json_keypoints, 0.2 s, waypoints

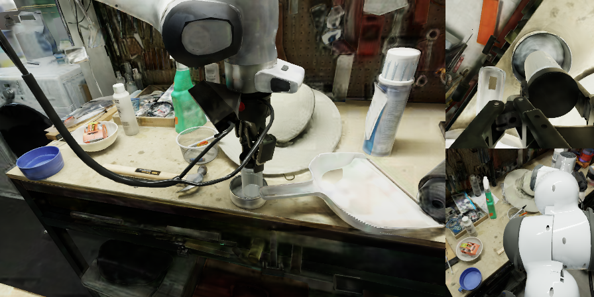R 428 -518 99, 1 0 -100, 79 61 1, 50. Camera -16 -611 441, 78 28 -56, 28 -96 -8
{"arm": {"points": [426.1, -518.0, 219.2, 400.0, -539.5, 98.9, 455.2, -496.8, 99.6]}}

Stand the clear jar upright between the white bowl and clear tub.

{"arm": {"points": [426.2, -517.9, 299.1, 415.3, -526.4, 179.0, 438.5, -508.5, 179.2]}}
